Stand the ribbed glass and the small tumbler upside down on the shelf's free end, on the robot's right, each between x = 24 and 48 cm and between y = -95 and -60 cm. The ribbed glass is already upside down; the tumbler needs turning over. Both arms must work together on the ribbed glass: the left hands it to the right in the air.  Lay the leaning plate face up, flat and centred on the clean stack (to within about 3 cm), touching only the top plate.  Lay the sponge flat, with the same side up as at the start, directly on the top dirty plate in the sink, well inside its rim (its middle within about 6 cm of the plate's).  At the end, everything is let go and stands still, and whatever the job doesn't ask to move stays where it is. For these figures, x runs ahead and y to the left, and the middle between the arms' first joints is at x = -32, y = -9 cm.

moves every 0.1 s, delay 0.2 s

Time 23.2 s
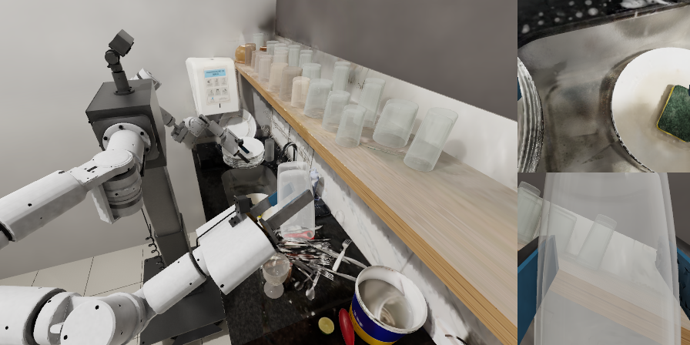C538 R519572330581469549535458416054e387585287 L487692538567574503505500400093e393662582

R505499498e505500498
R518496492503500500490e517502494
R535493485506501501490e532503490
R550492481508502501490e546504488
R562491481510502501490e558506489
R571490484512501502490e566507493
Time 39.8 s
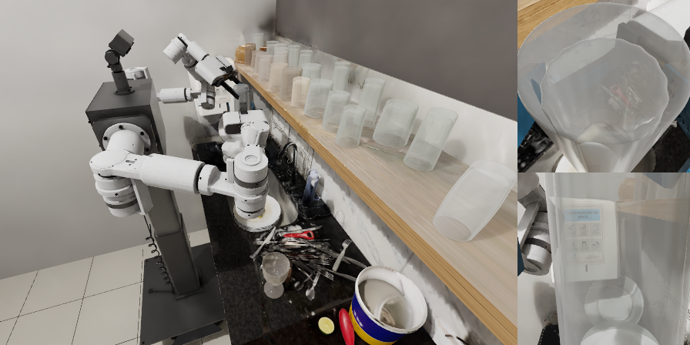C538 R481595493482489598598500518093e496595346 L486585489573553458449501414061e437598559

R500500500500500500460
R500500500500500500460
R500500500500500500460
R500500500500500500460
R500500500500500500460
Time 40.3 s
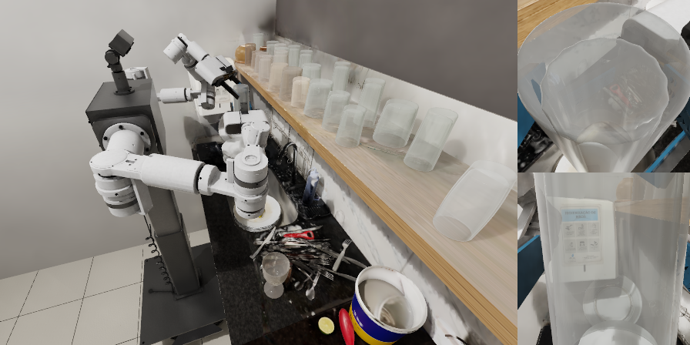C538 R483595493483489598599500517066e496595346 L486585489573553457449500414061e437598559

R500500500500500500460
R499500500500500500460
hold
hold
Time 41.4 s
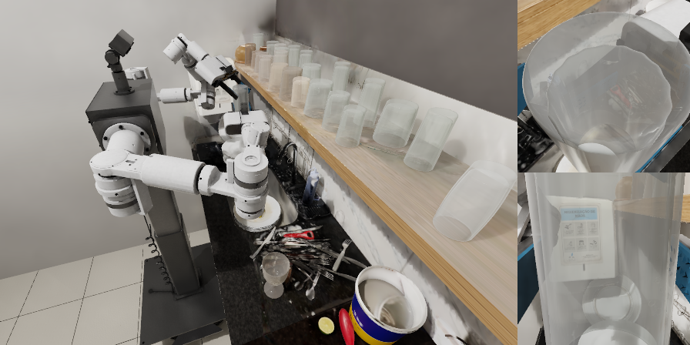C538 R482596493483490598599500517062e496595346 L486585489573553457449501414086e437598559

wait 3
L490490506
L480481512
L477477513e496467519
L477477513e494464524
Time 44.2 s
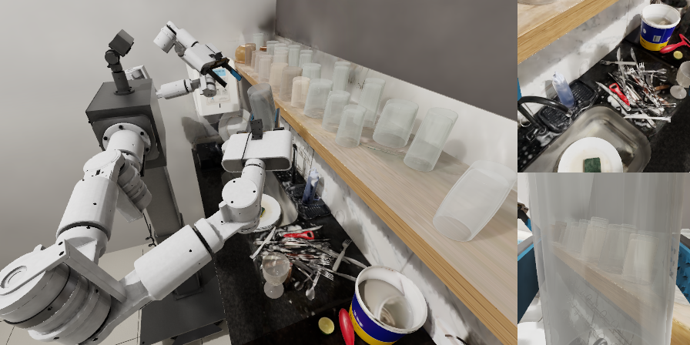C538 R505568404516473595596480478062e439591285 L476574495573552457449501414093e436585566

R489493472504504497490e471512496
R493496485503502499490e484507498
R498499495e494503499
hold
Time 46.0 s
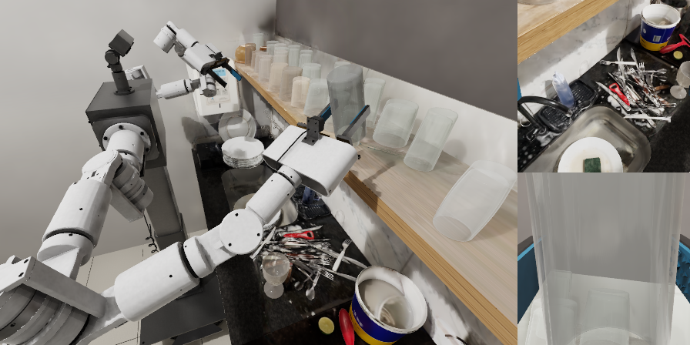C538 R555549362574458553556493417062e437592284 L476574495573552457449501414093e436585566

R549529476497515516490e520494507
R538530483496511515490e518495507
R527527490497507513490e515497506
R518523495499504510490e511499505
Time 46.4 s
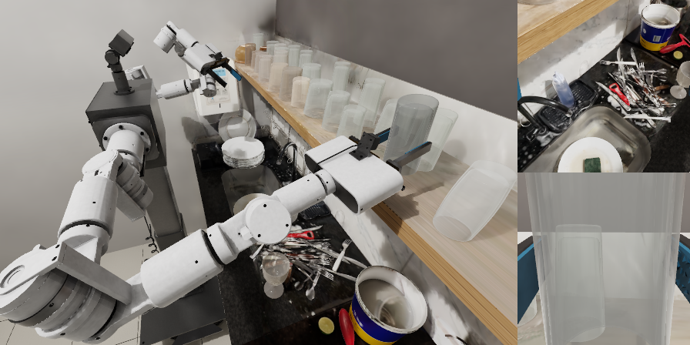C538 R578561350592480534534498406062e445589287 L476574495573552457449501414093e436585566

R510514498498502506490e506499503
R503505499e502499501
hold
hold
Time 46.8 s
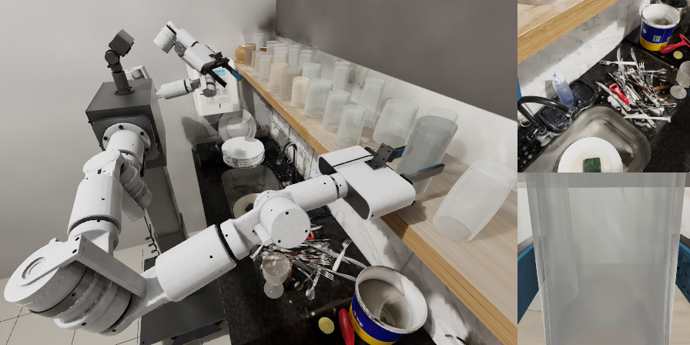C538 R583568348595490530530499405062e448589289 L476574495573552457449501414093e436585566

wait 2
R500501500
hold
R500502500
R500503500
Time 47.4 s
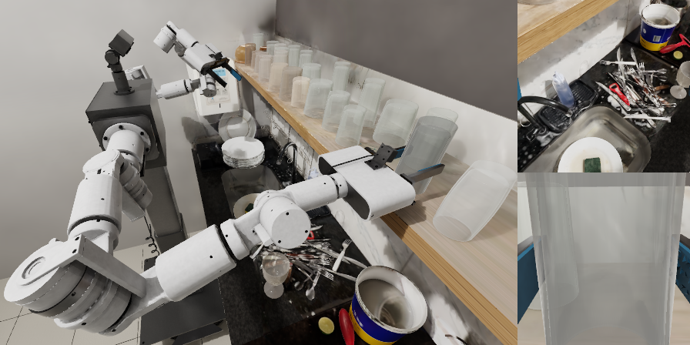C538 R583568348595490530531500405062e448588289 L476574495573552457449501414093e436585566

R500503500
R500503500
R500503500
R500502500
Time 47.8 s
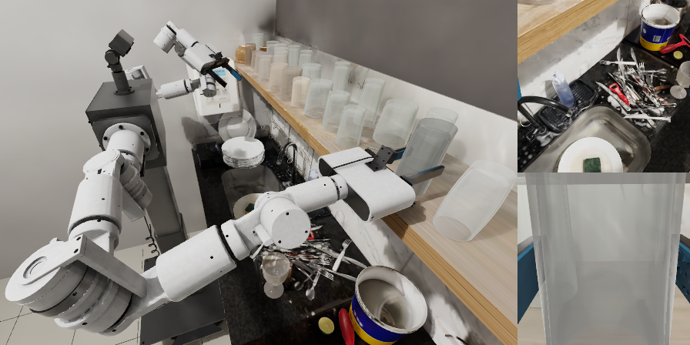C538 R583569348595490530530500405062e448589289 L476574495573552457449501414093e436585566

hold
R500502501
R500503501
R500503500
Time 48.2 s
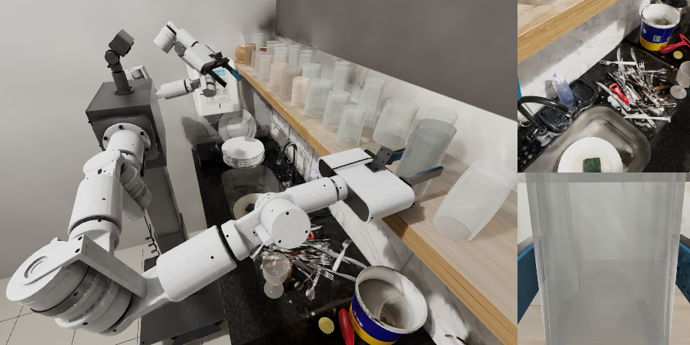C538 R583570348595490530531500405062e448589289 L476574495573552457449501414093e436585566

R500503500
R500502500
R500502500
R500503500
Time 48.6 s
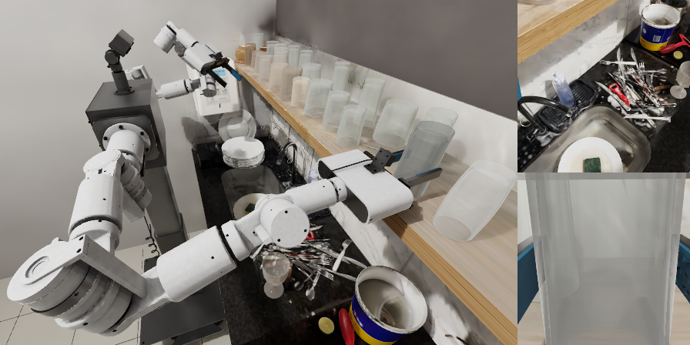C538 R583570349595490531531500405062e448589289 L476574495573552457449501414093e436585566

R500503500
R500503500
R500504500
R501503499
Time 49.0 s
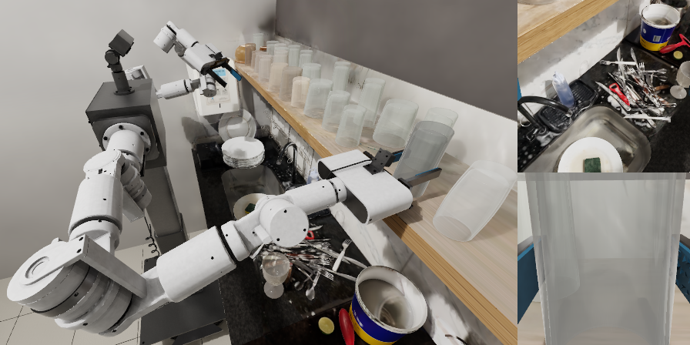C538 R583570349595489531531500405062e448589288 L476574495573552457449501414093e436585566

R501503499
R500504500
R500500500
R500500500
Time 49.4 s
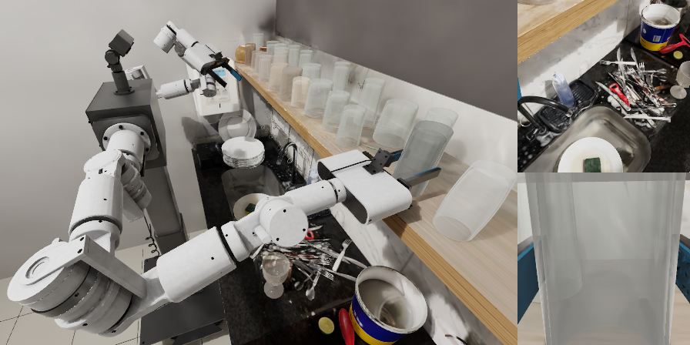C538 R583570349594488531531500405062e448589288 L476574495573552457449501414093e436585566

hold
hold
R500502500500500500532
R500502500500500500532
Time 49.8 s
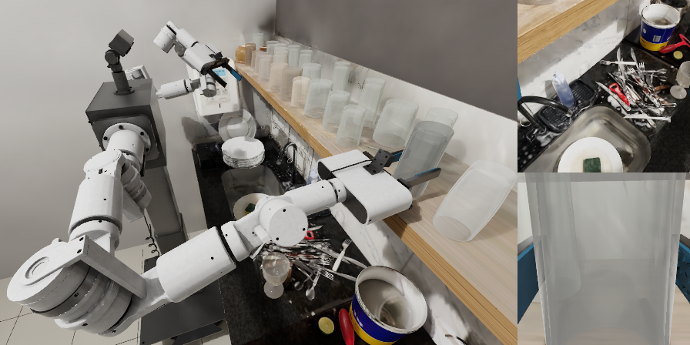C538 R583570349594489531531500405062e448589288 L476574495573552457449501414093e436585566

R500501500500500500526
R500500500500500500513
hold
hold
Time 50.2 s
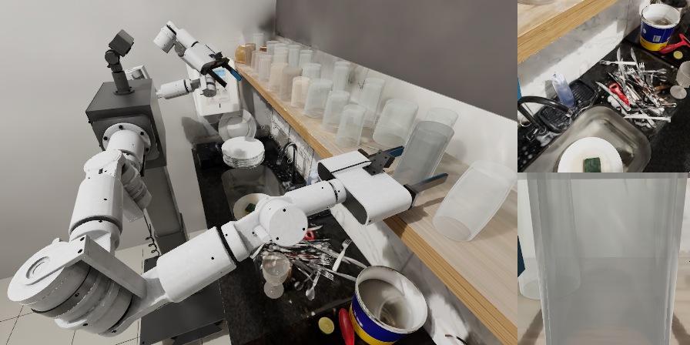C538 R583571349595489531531500405093e448589288 L476574495573552457449501414093e436585566

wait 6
R493500496e493502497
R474500487e474506489
R454499480e454509484
R444499479e444511485
R448500484e447509490
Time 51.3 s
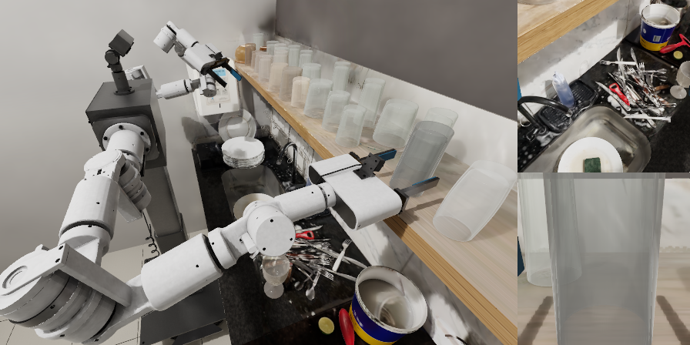C538 R572571345594489531531499405093e438591285 L476574495573552457449501414093e436585566

R466501490e464506495
R487501496e486502498
R498500498
hold
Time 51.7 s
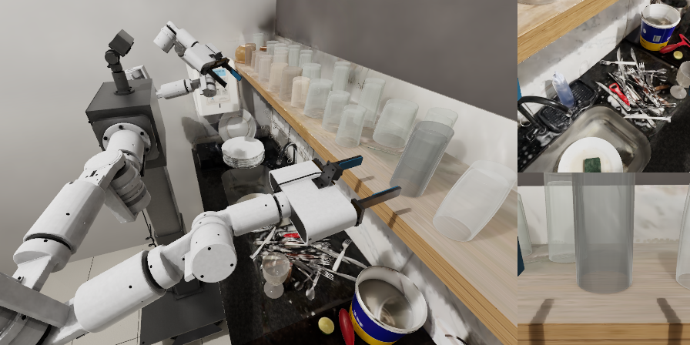C538 R557571340595489530531500405093e422594281 L476574495573552457449501414093e436585566

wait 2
L500500499e500501500
L502503496498502501500e501507500
L503507491496504501500e501516501
L504510487494506502500e501523501
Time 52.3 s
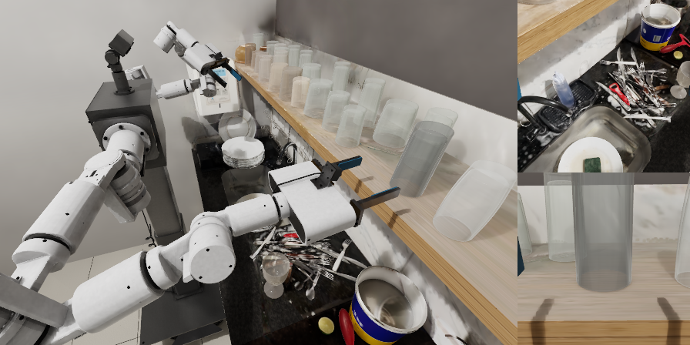C538 R557572340595489530531500405093e422594281 L476575494573553456448500414093e436587566

L505511485492508502500e501531501
L506513484490509502500e500538501
L507514484488509502500e497544500
L508513484486509501500e494549499
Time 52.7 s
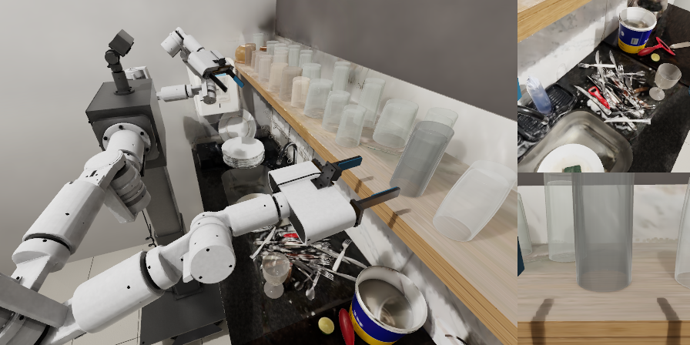C538 R557572340595489530531500405093e422594281 L478579489567550444440491420093e436597566

L509512486484508500500e490554498
L511512490483507500500e485557497
L514513495481505499500e479560495
L516514502480502498500e472563493
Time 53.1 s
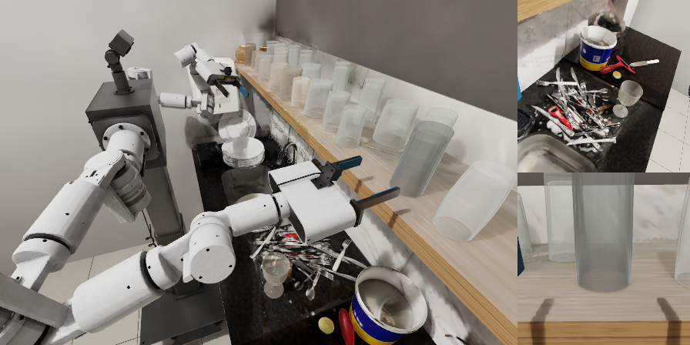C538 R557572340595489530531500405093e422594281 L481584482557535426430474433093e432619566

L518516510480499498500e466561491
L520519518480496497500e460560489
L521524526481492497500e453557486
L521530535481489497500e447553484
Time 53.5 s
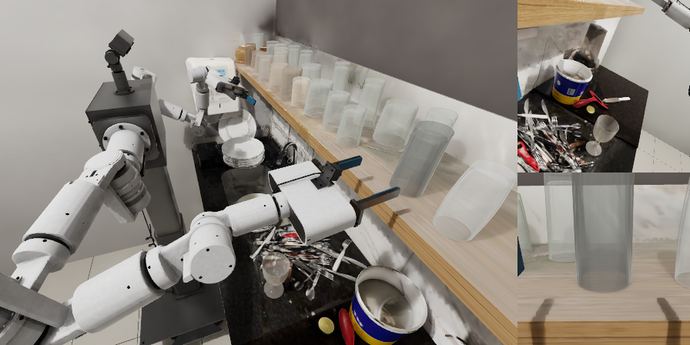C538 R557572340595489530531500405093e422594281 L489589484557509418427459445093e420645562

L519538543483486498500e441548483
L515547549486483499500e437542481
L510554555489480500500e433535480
L503560559492478501500e431527479
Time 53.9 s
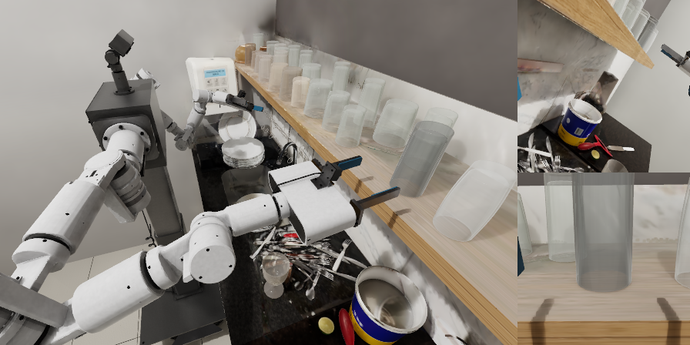C538 R557572340595489530531500405093e422594281 L498603501571485431435449444093e396667556

L495565561495477502500e430520478
L486570561498476504500e429512478
L477570559501476505500e431505479
L468568557503477506500e434498480
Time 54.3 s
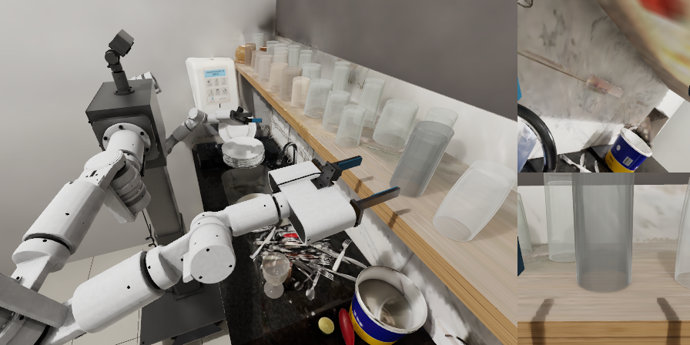C538 R557572340595489530531500405093e422594281 L497632530592481465460442429093e364677546

L461565554505479507500e437493481
L455561550506480508500e442488482
L452555545507482509500e447485484
L451548539509484509500e453483486
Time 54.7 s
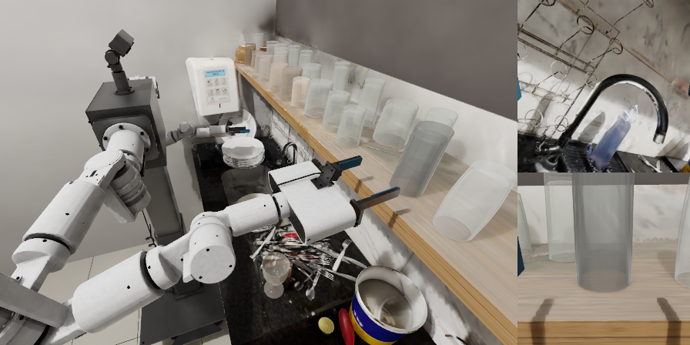C538 R557572340595489530531500405093e422594281 L484657552599490493488444418093e339677538

L452540534509486508500e458481487
L456533528508488508500e465482489
L461526522506491507500e471483491
L468519517507493506500e477486495
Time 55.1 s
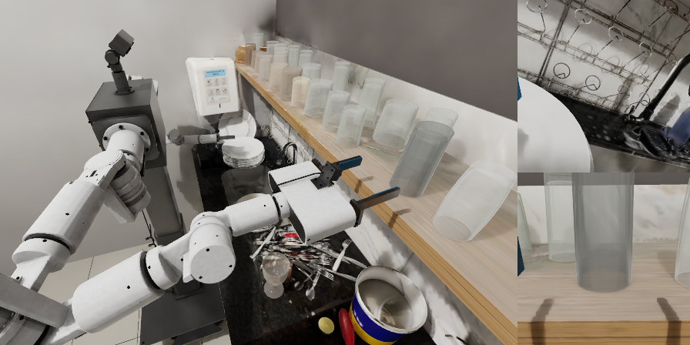C538 R557572340595489530531500405093e422594281 L464676569599501516515456411093e320670533

L477513512505495504500e485490495
L487507506502497502500e491494499
L495502502e497498499
hold
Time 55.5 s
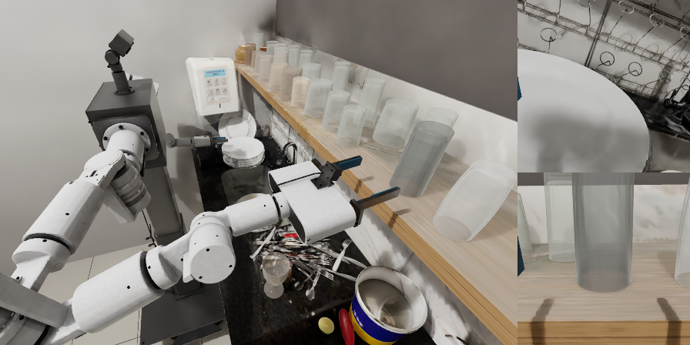C538 R557572340595489530531500405093e422594281 L451684576596507526527466410093e311664530

hold
hold
hold
L495507515503497501500e500501503
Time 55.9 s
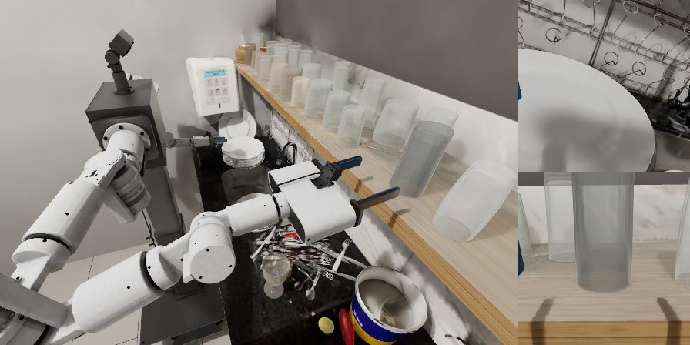C538 R557572340595489530531500405093e422594281 L451683576596507527528465410093e311664530

L480522552510489505500e501504507
L461532589517481508500e503506509
L448529602519477508500e505507511
L447519589519480508500e504506510
L463509556512488504500e503504507
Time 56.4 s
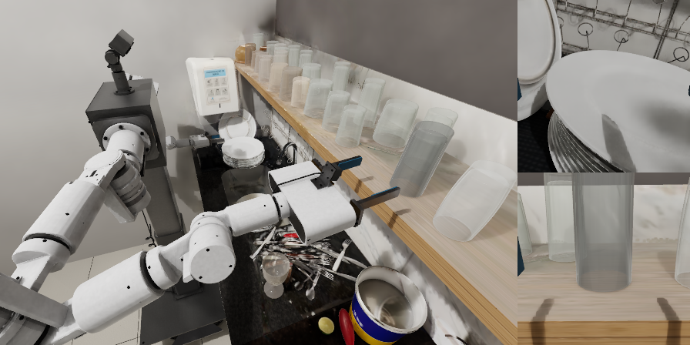C538 R557572340595489530531500405093e422594281 L438694603588508547548484414093e311665532

L485502521505495501500e501502503
L498500503
hold
hold
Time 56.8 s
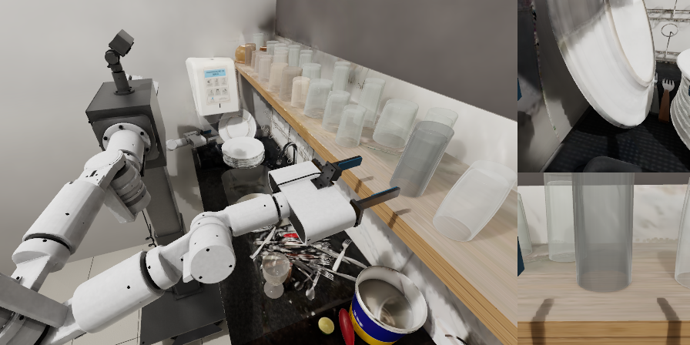C538 R557572340595489530531500405093e422594281 L425698624578505562562500422093e312667535

hold
L510501508e509506505
L530502524e530518513
L545501534e546525519
L537498528e539518516
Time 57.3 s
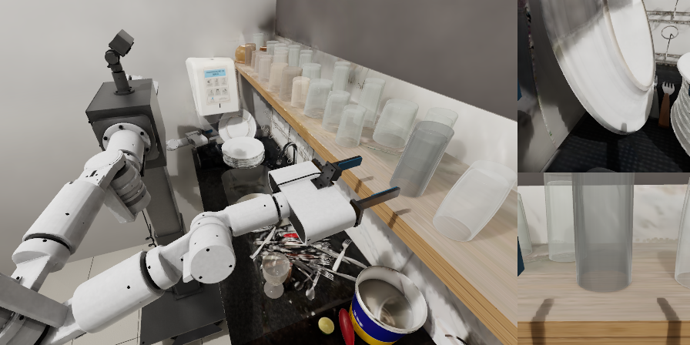C538 R557572340595489530531500405093e422594281 L431699628578505562562499422093e317670537

L516497512e517507507
L503499503
hold
hold
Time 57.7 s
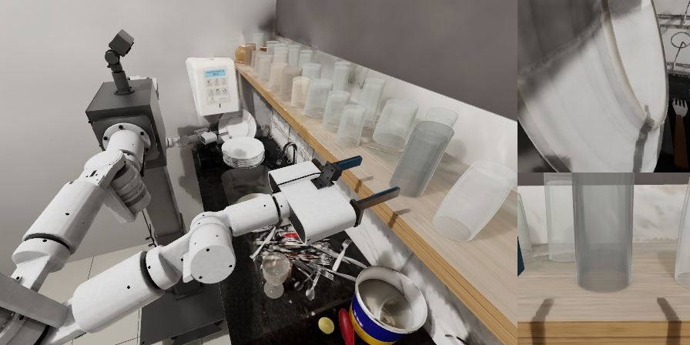C538 R557572340595489530531500405093e422594281 L441698635578504562562499422093e328675542

hold
L504500496497504499484
L507499493494508497484
L507498493493509496478
L507499493493509496482
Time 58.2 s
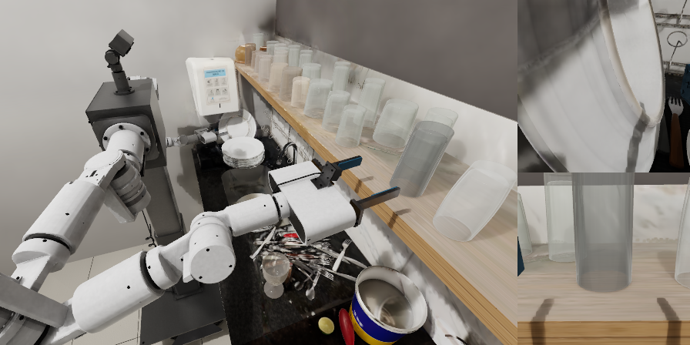C538 R557572340595489530531500405093e422594281 L442698635581505559559496419082e326675546

L507499493493509496478
L506498493493509496484
L506498492494510497481
L507499493494509497486
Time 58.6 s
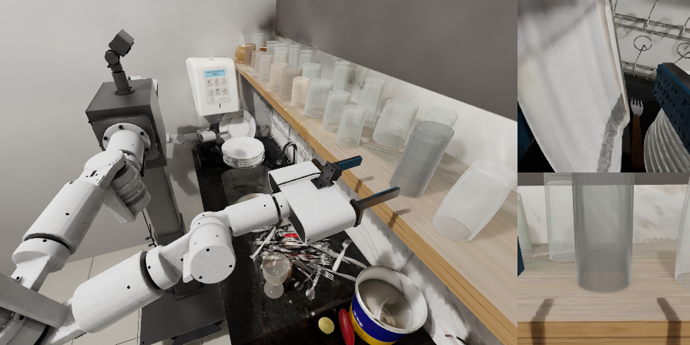C538 R557572340595489530531500405093e422594281 L446697631589505546546482413052e318671561

L507498493494509496484
L507498492493509496488
L504499497497505498468
L501500500500501500472
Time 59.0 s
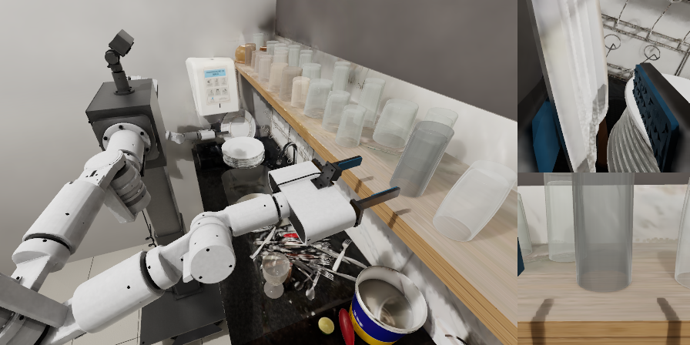C538 R557572340595489530531500405093e422594281 L449697627595504531530468410028e314664578

L500500500500500500484
hold
hold
hold
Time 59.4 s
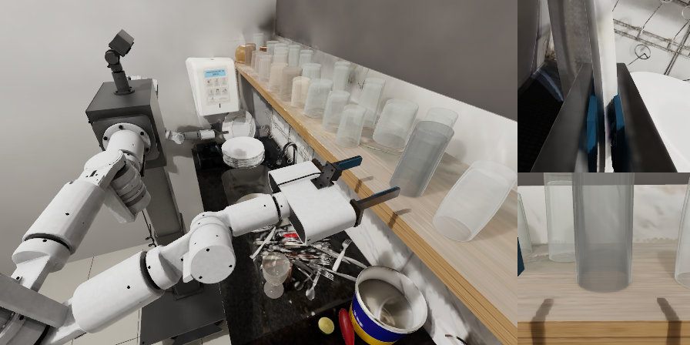C538 R557572340595489530531500405093e422594281 L449697627595504529529467410004e314662582

L500499499503500502496
L501498497505500504496
L502497495509500506496
L502496494513500509496
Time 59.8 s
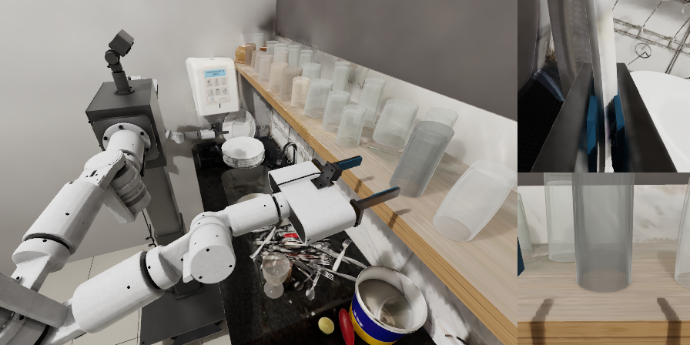C538 R557572340595489530531500405093e422594281 L449696626595505529530471409004e314663580

L502497492513500510496
L501497493514500509497
L501497493514500509497
L501498493514500510496
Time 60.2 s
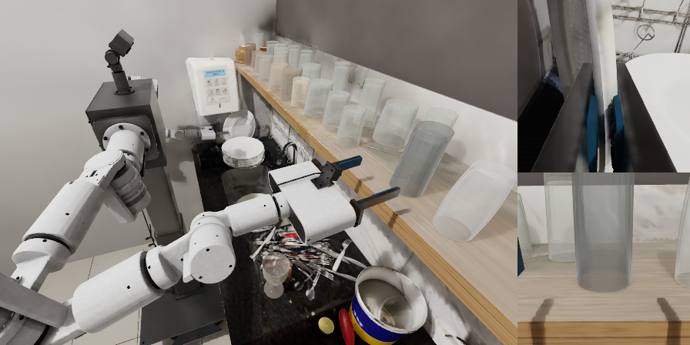C538 R557572340595489530531500405093e422594281 L450696623594514531532497405004e315668568

L501498494514499510497
L500498495514499509496
L500498494514500510496
L501497493514500510496
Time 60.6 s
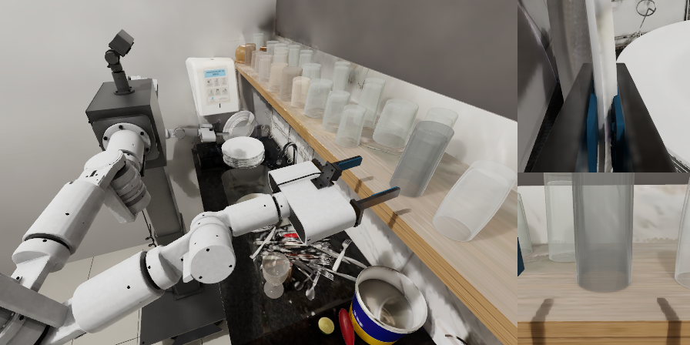C538 R557572340595489530531500405093e422594281 L450696620592520535531520407004e319672555

L501495492514499509496
L502494491514499510496
L502492490514498510496
L502491490514498510496
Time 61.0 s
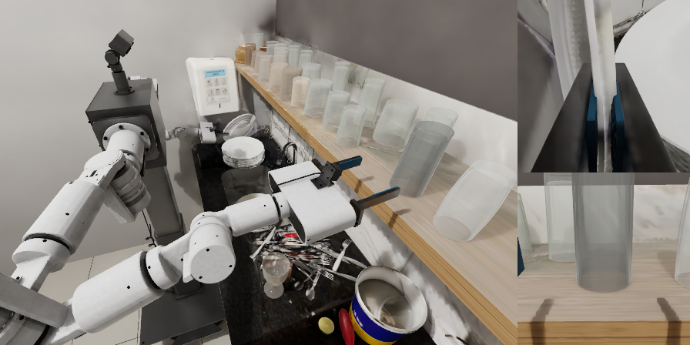C538 R557572340595489530531500405093e422594281 L450695617588526540526545414004e325674542

L502492489513498509496e512498476
L502493489512498508496e509497480
L502494491509499507496
L502494491507499505496
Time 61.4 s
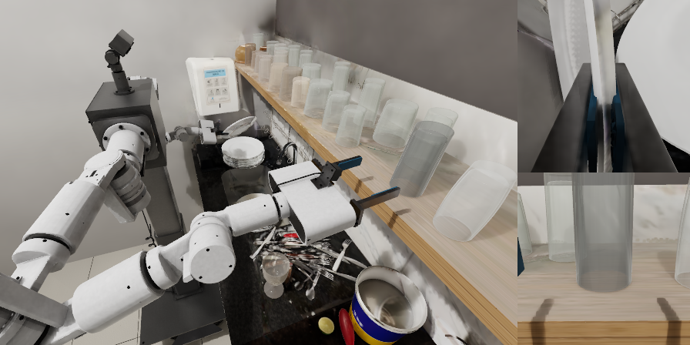C538 R557572340595489530531500405093e422594281 L450692613582530549520565426004e332674529

L503494488509499506496
L503494487509498507496
L503494487508498506496e503495488
L503494488508498506496e495498499
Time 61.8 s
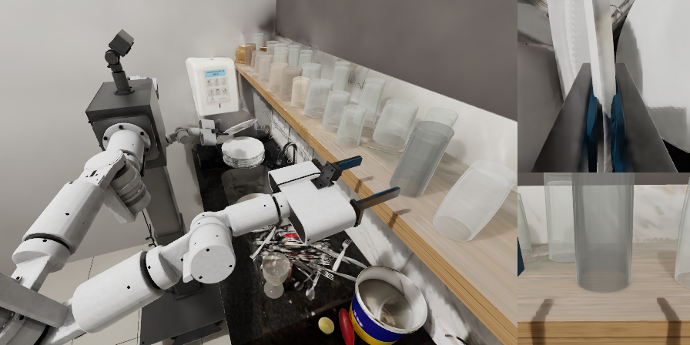C538 R557572340595489530531500405093e422594281 L451690609578532555514576436004e336672521

L502494488509498507496
L502495490507499505496
L502496491505499505496
L502496490505498505496e497501505
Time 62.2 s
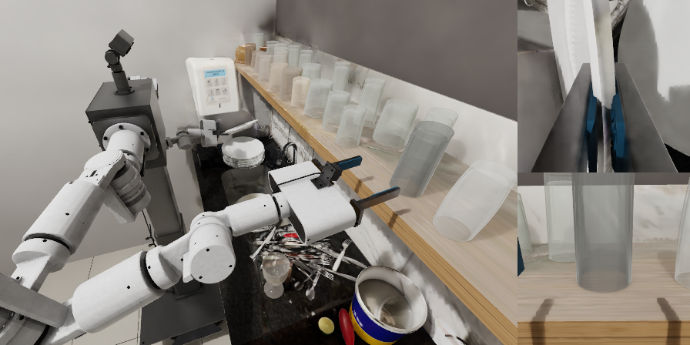C538 R557572340595489530531500405093e422594281 L452688603573532561508584447004e336671518

L502496490506498504496e497501505
L502496491506499504496
L502496492505499504496
L501497495503499502496e497504511
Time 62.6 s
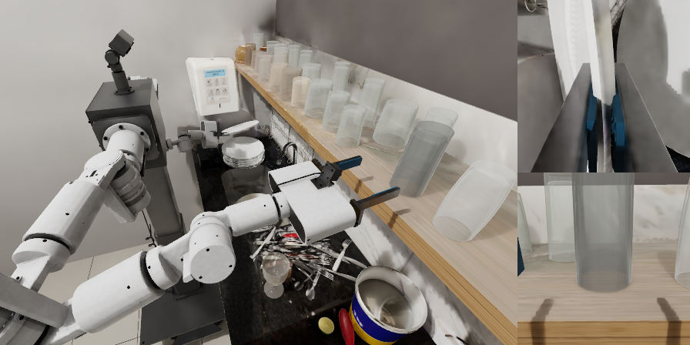C538 R557572340595489530531500405093e422594281 L452687599568532566503589454004e336671519

L501497496503499502496e496505516
L501497495504500503496
L502497494503500502496
L502497495503499502496e500504513
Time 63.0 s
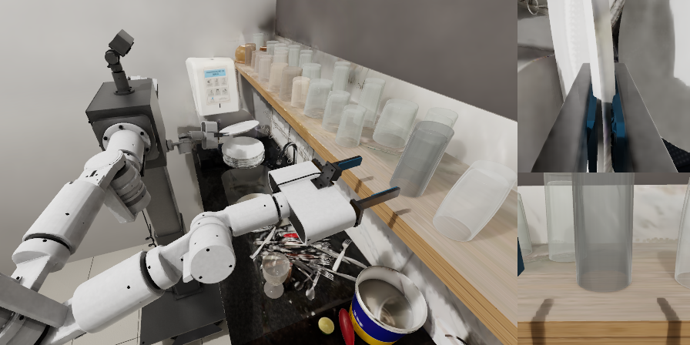C538 R557572340595489530531500405093e422594281 L453686597566532568500591458004e335672521

L501498495503499502496e499506520
L501497497503500502496
L501498497
L501498496501499501496e501505516
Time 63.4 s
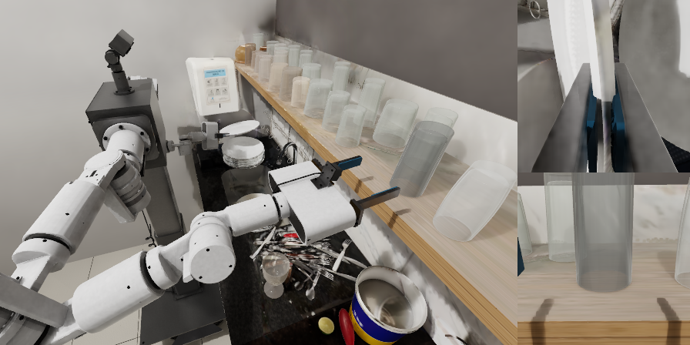C538 R557572340595489530531500405093e422594281 L453685595564531570497592462004e336673526

L501498497502499501496e502506522
L501497498502500501496
L501498497502500501496
L501498498e503504518
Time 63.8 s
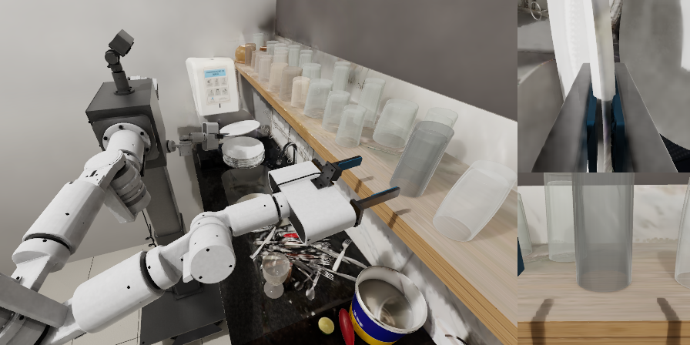C538 R557572340595489530531500405093e422594281 L453685594563531571495593463004e336674530

L501498498501500501496e503506524
L501498498
L501498498501499500496
L501498498502499501496
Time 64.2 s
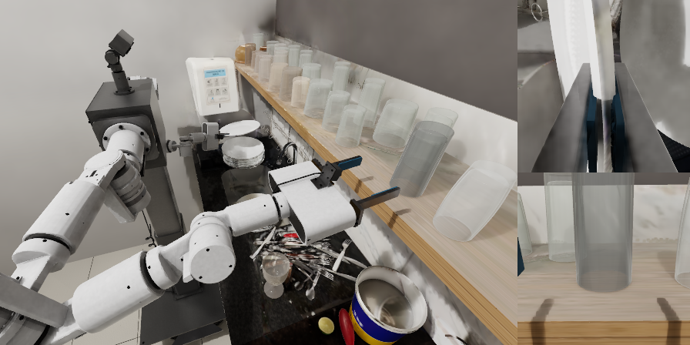C538 R557572340595489530531500405093e422594281 L454685592562531572494593465004e337676535

L501498498e505503517
L501498498e505504520
L501498499502500501496
L501498498
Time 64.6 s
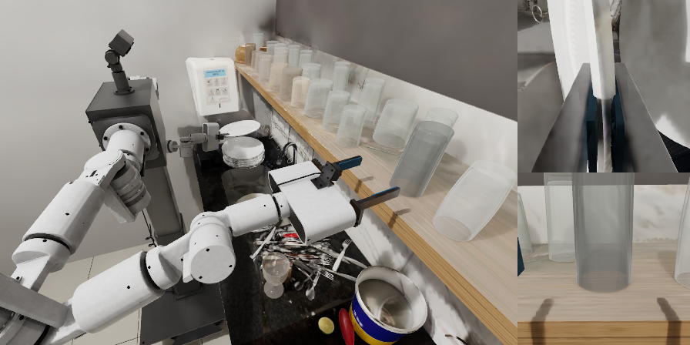C538 R557572340595489530531500405093e422594281 L454684591561531573493594466004e338676538

L501498498
Le503502509
Le503502509
hold
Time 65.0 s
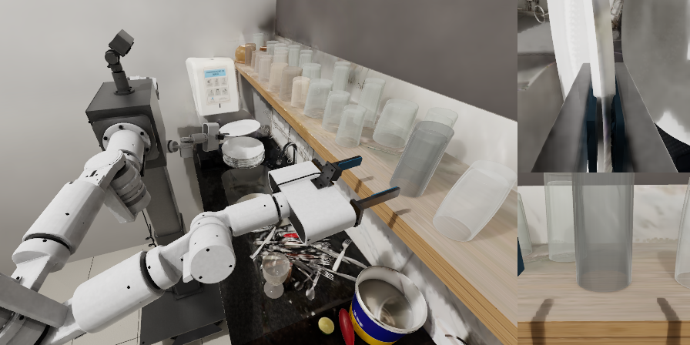C538 R557572340595489530531500405093e422594281 L454684590561531573491594468004e339677540

hold
hold
hold
hold
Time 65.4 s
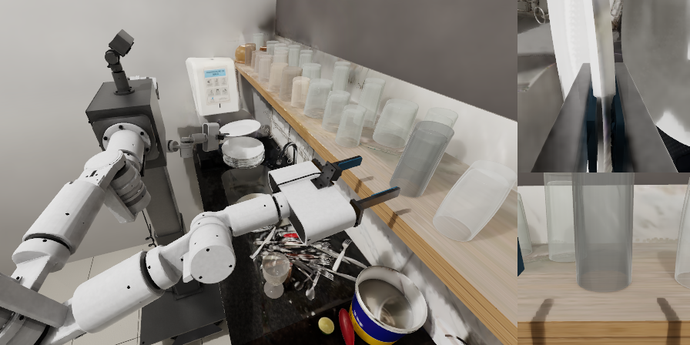C538 R557572340595489530531500405093e422594281 L454684591561530573492594468004e340677541

L503506495499499501496e507501500
L511520481497498504496e522503500
L517531466495497508496e538503501
L517531461496496511496e548502502
L511523467500495511496e548499502
